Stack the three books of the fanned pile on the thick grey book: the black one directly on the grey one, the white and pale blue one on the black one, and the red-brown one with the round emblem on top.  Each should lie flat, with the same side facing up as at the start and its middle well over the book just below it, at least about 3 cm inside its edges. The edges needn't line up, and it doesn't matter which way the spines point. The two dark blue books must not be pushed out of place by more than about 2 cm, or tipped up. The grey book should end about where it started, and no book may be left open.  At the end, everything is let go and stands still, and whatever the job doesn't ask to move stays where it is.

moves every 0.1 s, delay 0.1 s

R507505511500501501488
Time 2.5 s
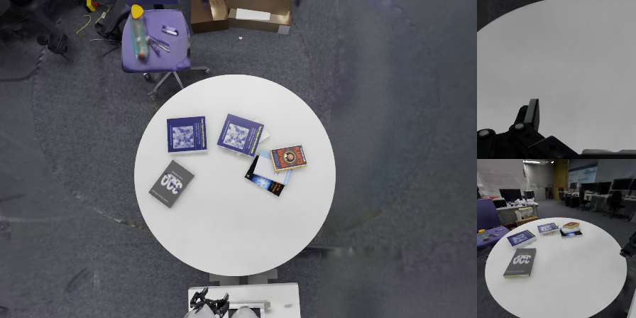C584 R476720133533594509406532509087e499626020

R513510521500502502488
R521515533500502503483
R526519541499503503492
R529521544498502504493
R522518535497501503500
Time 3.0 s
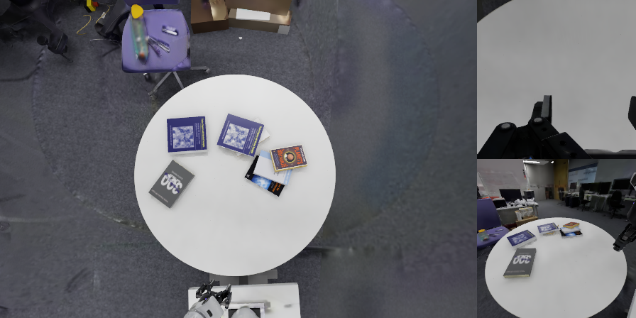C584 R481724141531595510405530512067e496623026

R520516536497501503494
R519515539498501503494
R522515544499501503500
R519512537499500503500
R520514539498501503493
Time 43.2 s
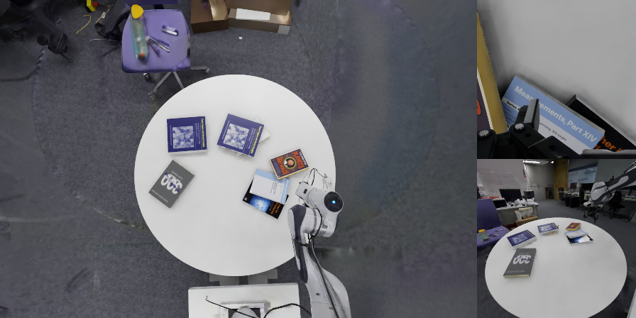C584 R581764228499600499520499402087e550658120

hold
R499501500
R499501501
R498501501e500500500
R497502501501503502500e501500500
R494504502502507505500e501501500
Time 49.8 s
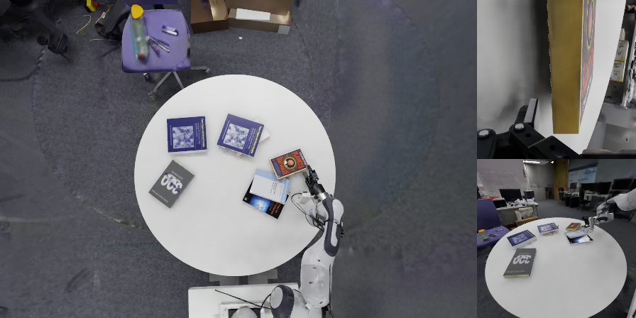C584 R593780267475542587490409541087e551693130

R497503519
R496502519
R496502519
R496502519
R497501516502500499500
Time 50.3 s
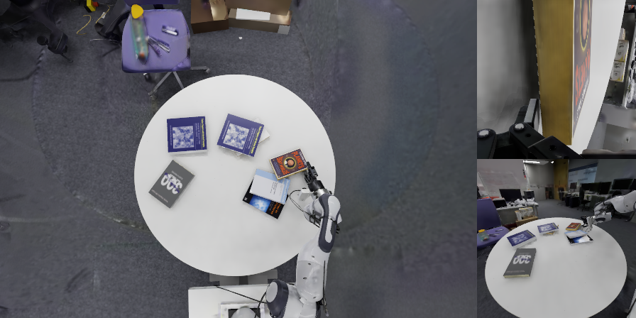C584 R592780271475542587490409541087e548698132

R497499513503500499500
R497497510504500500500
R497495508505500500500
R497494507505500500460
R497495507504500500460
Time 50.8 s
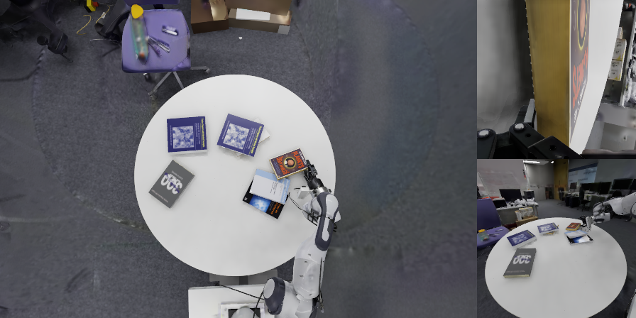C584 R592780274475541588490409540086e547703132

R497495506504500500460
R497494506504500500460
R497493507504500500460
R497494506504499499460
R497496504503499499460
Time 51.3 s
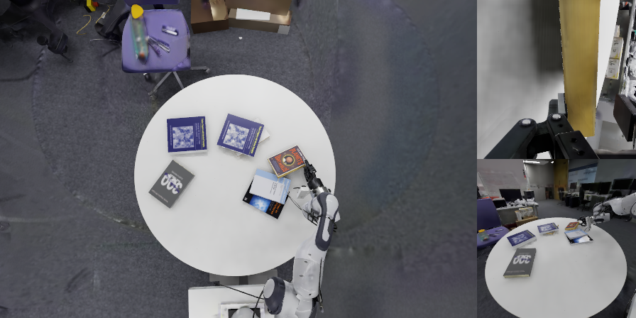C584 R592779274476539589491408538040e547703132

R497499503502499499465
R497500501501499500475
R498500501500499500476
R499499500500499500476
R500499500500499500476
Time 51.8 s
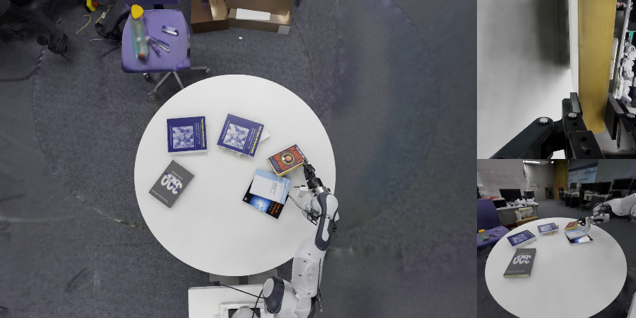C584 R592779275476537590490407536024e546704132

hold
hold
hold
hold
R500496499501500501490
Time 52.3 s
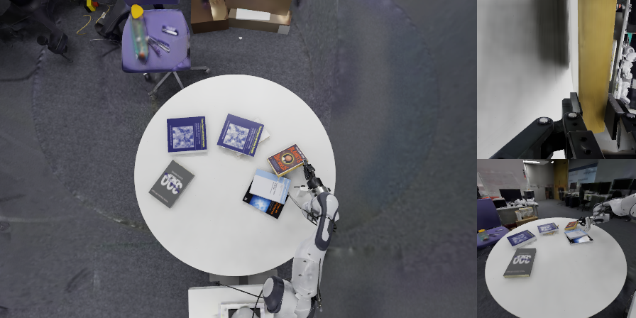C584 R592779276475537589490407536024e547705132

R500493499502500501490
R501485497506500502490
R502476494509500503490
R503468489511501504490
R503464484511500505490
R501462480510500505490
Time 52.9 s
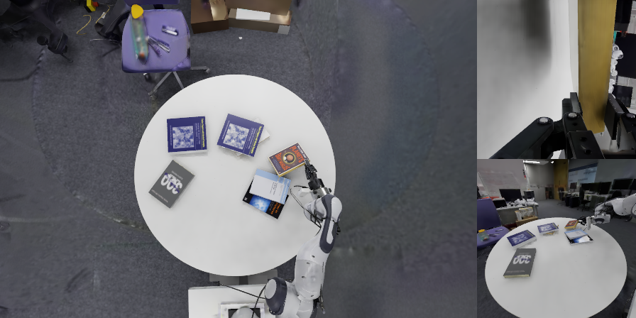C584 R593774275475529592491404528024e549703131

R498461478509499504490
R493471481505499503490
R489480485502499502490
R486488489
R485492492
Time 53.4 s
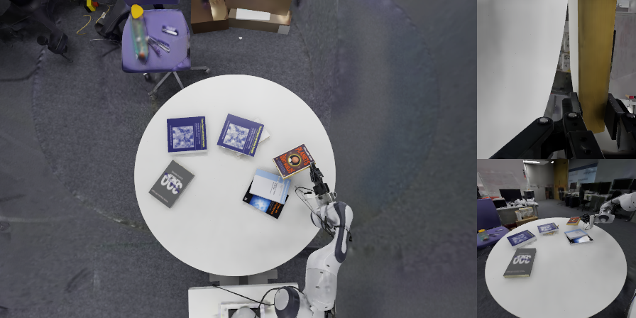C584 R597765271475519595494402518024e555694127

R486493493
R489494493
R491496493
R491502492498499502490
R489510492497499502490
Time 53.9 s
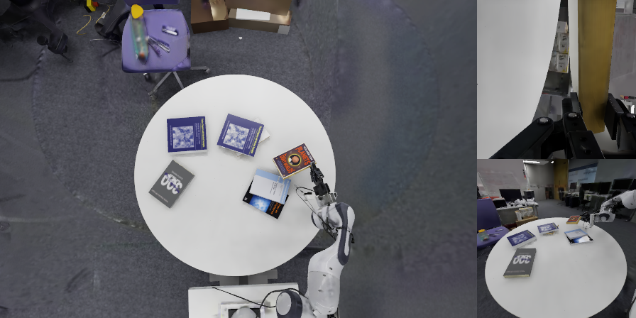C584 R596761271475517595493402516024e555690127

R489515494497499502490
R490515496498499502490
R495511499
R500504501
R503500503
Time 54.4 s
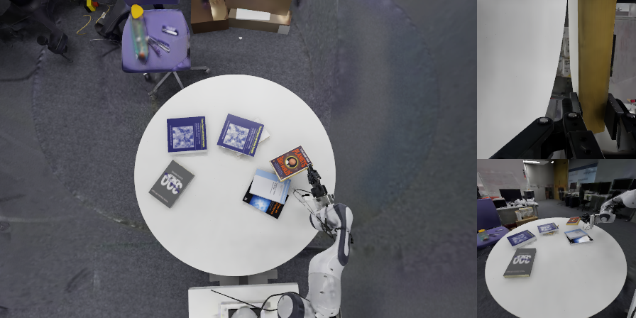C584 R592764269473520594495402519024e556687126

R504499503
R504498503
R504499503
R503499503
R502500503
R501501502
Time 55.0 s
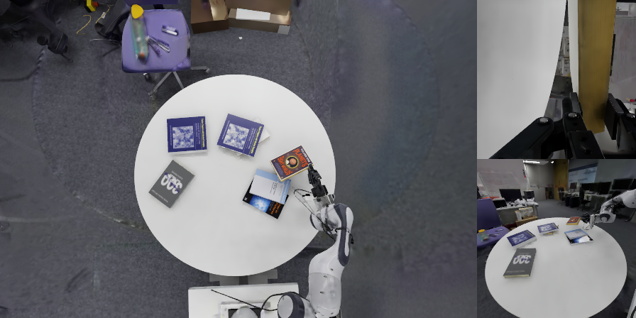C584 R593763269474519595495402519024e556687126

R500502502
R500503502
R499503502
R499502501
R498500501
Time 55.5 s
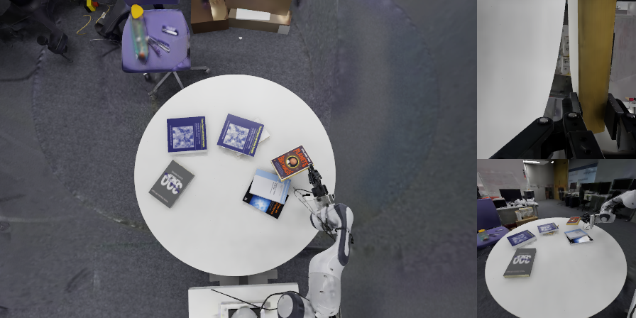C584 R594764269474519595495402518024e556688126

R498499501
R498498501
hold
hold
hold
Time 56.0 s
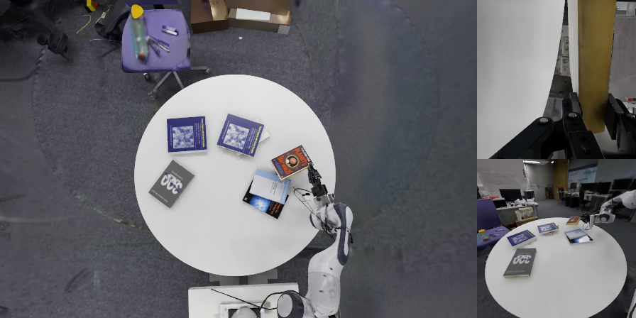C584 R593764270474518595495402518024e556689126

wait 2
R499501495499501500490
R498501491
R495501484499504500490
R492502476499507500490
R487501463499510500490
R481500452498512499490
R482499457497509498490
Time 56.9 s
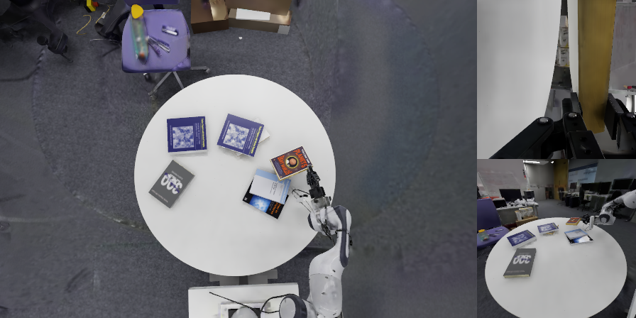C584 R593765267481516597500401516024e557685124

R478498451496509498490
R476498447496509498490
R477498452496508498490
R474499448496509498490
R473498445496510498490
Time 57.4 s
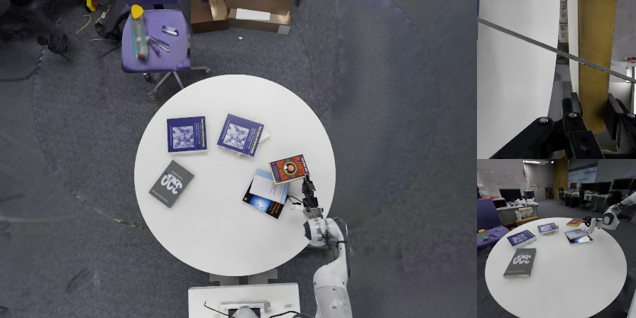C584 R589766255494516599504401516024e561673117

R475496452497508497490
R474496448497508497490
R474495445498509498490
R477494452498508498490
R475494449498509498490
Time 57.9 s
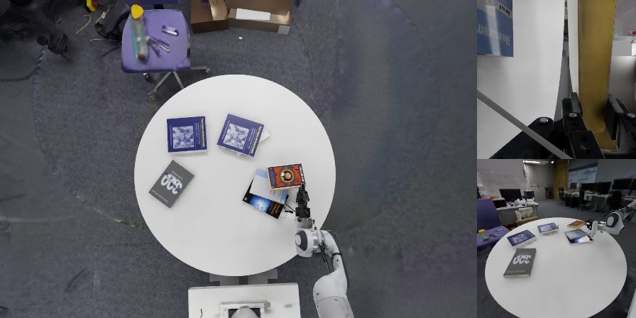C584 R583768242507517598508402517024e563664111

R475494446498510498490
R477493453498508497490
R475495451497507497490
R475496450497506497490
R476500453497506497490
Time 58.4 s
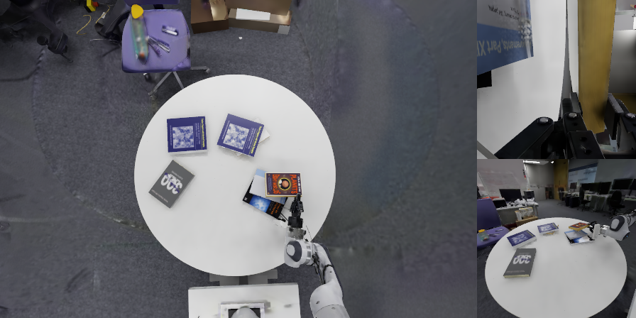C584 R578769229518518597512402516024e562657106

R477505456496505497490e503485480
R481508465496504497490e507493483
R485510472497503497490
R489510481498502497490
R490512487498502497490
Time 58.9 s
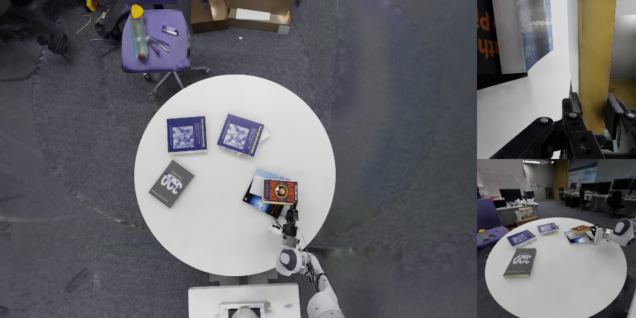C584 R574773217525520595513402517024e564655102

R490509491498501498490
R490506493498500498490e508505493
R491503494498500497490e506503493
R492500494498500497490
R493502495497499497515
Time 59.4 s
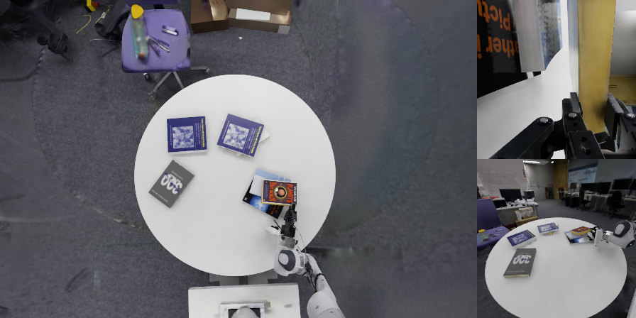C584 R573775217526520594514402517024e565657102

R492504497495499497515
R493506498493499497521
R493509499492498497514e504502495
R493511500491498497510e504503495
R495512501490497497505
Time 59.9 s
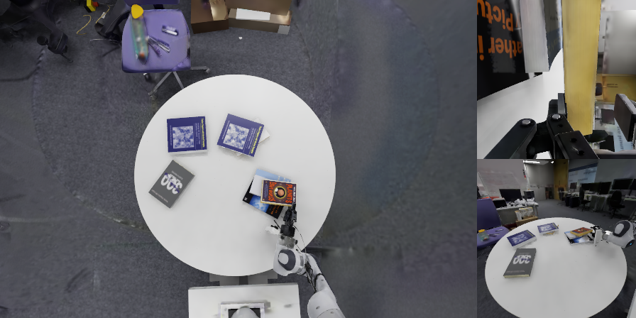C584 R572775217527522594512403519045e565657101

R496514501490498497509
R496515501490498497506
R495513500492498497500
R495512499493498498500e504505499
R493511495494498498500e505504496
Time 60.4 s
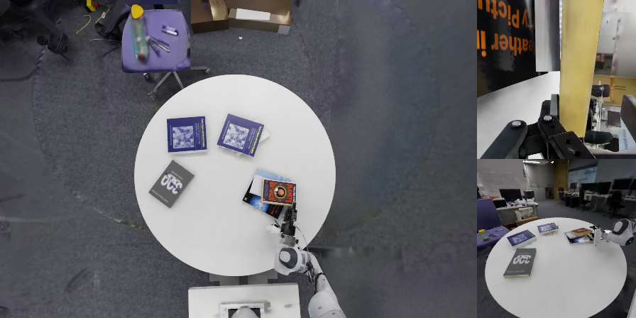C584 R573776218527527593510404525056e566657101

R491511490494498498500
R490510485495498499500
R489510481495498499500
R487508473495498499500
R485505468496498498500e508494479
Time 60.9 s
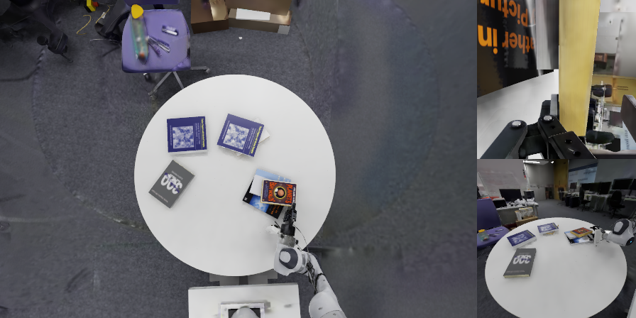C584 R572778216527529592511404527056e567657099

R483494461496497498515e504484473
R482485455497497498515
R482464455497497497529
R482446457498496497519
R483452467497496496517
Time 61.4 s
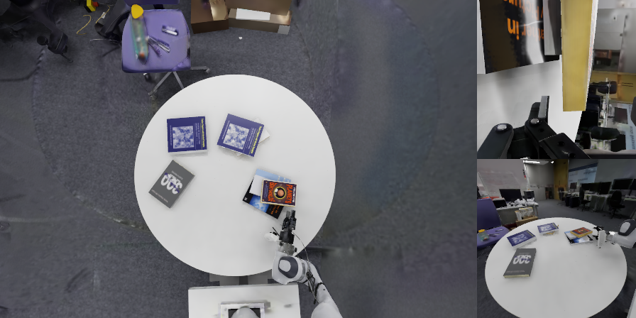C584 R570774207528529591512404527074e568654092

R485467474496496497510
R487486479495497498500
R487498484495497500500
R489503487496498500500
R490505489496498501500
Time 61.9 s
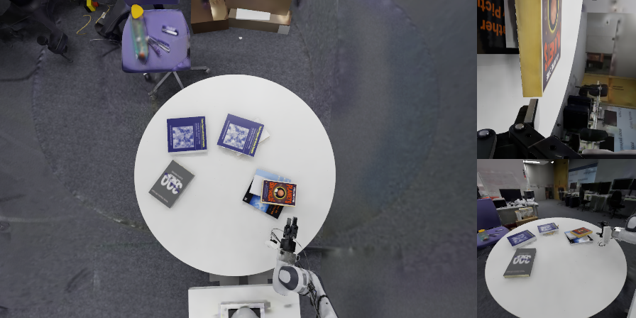C584 R569763202527528592508404526087e562642087

R493504491496498501500
R497501494
R500499497
R501498499
hold
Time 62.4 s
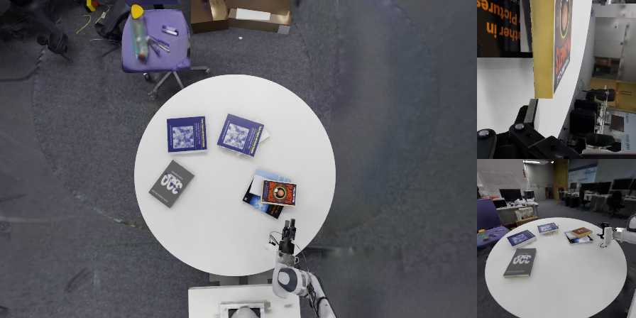C584 R566764199525531592508405530087e560641087

hold
hold
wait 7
R502494503500497503500
R505486504499494505500
R510481508499487509500
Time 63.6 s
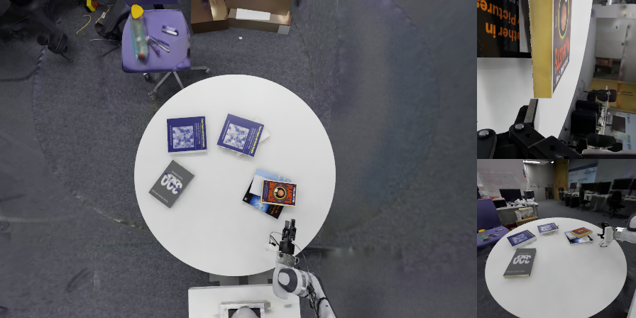C584 R566764199524532592510405531087e560640086

R518477510499482511500
R524478510498480511500
R526482510496480510500
R523487511493481508500
R520492514490482507500
